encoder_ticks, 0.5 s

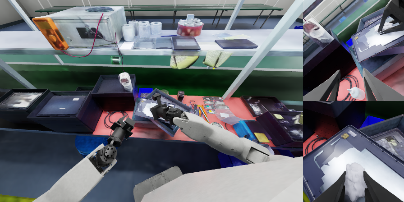R joints -7 -37 33 130 -74 -41 -56, 500 -89 213, 76 23 -60, 19 -97 -13, 27. L joints 20 61 -55 -134 24 28 -18, 466 72 250, 79 -53 -30, -60 -59 -53, 40. Torso joints -318. Base. Head -18 50. Camera 170 39 733, 59 -21 -78, -36 -93 -1
1970,1631,2426,3527,1209,1585,1413,27,2272,2742,1424,528,2319,2365,1845,40,-318,0,0,2048,1843,2612

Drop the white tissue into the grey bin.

1967,1628,2425,3526,1207,1583,1412,0,2312,2770,1346,567,2084,2271,1897,40,-318,0,0,2048,1843,2612
